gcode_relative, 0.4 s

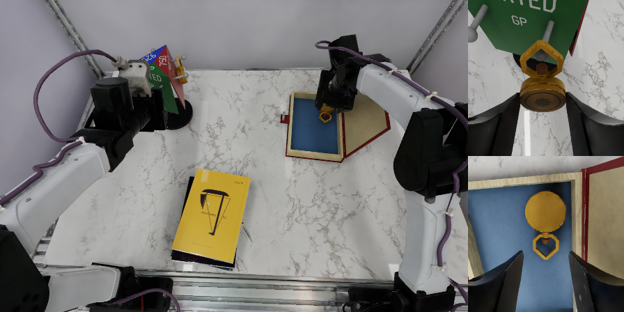R 531 -213 62, 49 -9 -86, -19 -98 0, 52. L 417 279 171, 87 -3 -50, -3 -100 0, 51. Camera -3 24 704, 48 7 -87, 5 -100 -5

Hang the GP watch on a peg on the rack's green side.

T1 G91 G1 X0.0 Y0.0 Z0.0 A0.0 B0.0 C0.0 S51.0
T2 G91 G1 X8.9 Y-2.1 Z-4.3 A-0.4 B-1.0 C0.0 S38.5
